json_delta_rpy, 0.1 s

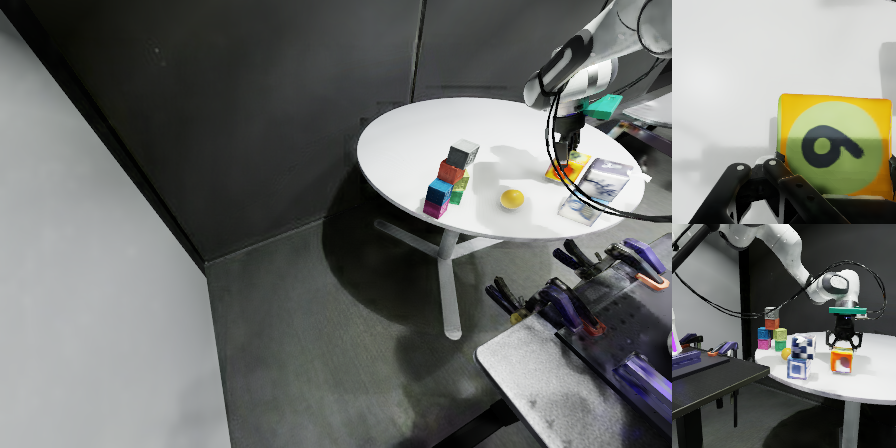R 496 -423 61, -40 -13 -91, -32 95 0, 71. Camera 132 545 598, 65 -26 -71, -43 -90 -7

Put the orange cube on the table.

{"arm": {"grip": 0.41}}
